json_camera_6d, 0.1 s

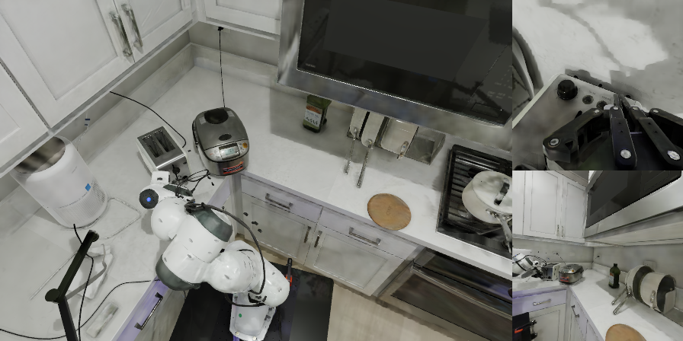R -381 83 1395, -3 -4 100, -73 68 0, 0. Camera 1194, 0 -62 -78
{"arm": {"position": [-0.381, 0.083, 1.395], "rotation": [0.678, 0.733, 0.051, -0.734, 0.679, 0.001], "gripper": 0.000}}

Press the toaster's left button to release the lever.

{"arm": {"position": [-0.384, 0.078, 1.390], "rotation": [0.679, 0.732, 0.053, -0.733, 0.680, 0.004], "gripper": 0.000}}
